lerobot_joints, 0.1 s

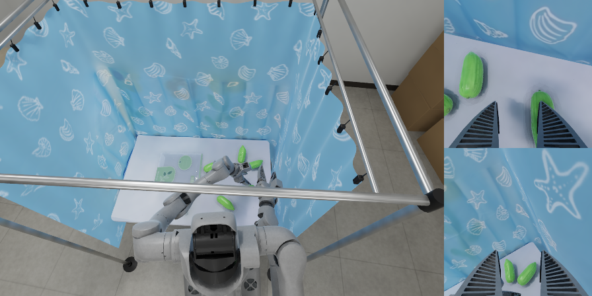R joints -108 -2 -2 -165 34 -26 -34, 399 -277 344, 91 -21 -37, -37 -83 -42, 71. L joints 14 1 57 -76 14 57 -49, 482 -199 78, 13 -46 -88, -98 -18 -4, 67. Camera -143 -28 1417, 55 -1 -84, -6 -100 -2
{"right_j1.pos": -107.8, "right_j2.pos": -1.7, "right_j3.pos": -2.3, "right_j4.pos": -165.3, "right_j5.pos": 34.2, "right_j6.pos": -25.7, "right_j7.pos": -34.1, "right_grip.pos": 59, "left_j1.pos": 13.8, "left_j2.pos": 0.6, "left_j3.pos": 57.4, "left_j4.pos": -76.2, "left_j5.pos": 13.9, "left_j6.pos": 57.0, "left_j7.pos": -49.1, "left_grip.pos": 56}

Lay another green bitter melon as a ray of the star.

{"right_j1.pos": -107.8, "right_j2.pos": -1.7, "right_j3.pos": -2.3, "right_j4.pos": -165.3, "right_j5.pos": 34.2, "right_j6.pos": -25.7, "right_j7.pos": -34.1, "right_grip.pos": 60, "left_j1.pos": 13.7, "left_j2.pos": 2.0, "left_j3.pos": 58.0, "left_j4.pos": -79.3, "left_j5.pos": 13.4, "left_j6.pos": 61.5, "left_j7.pos": -52.1, "left_grip.pos": 57}
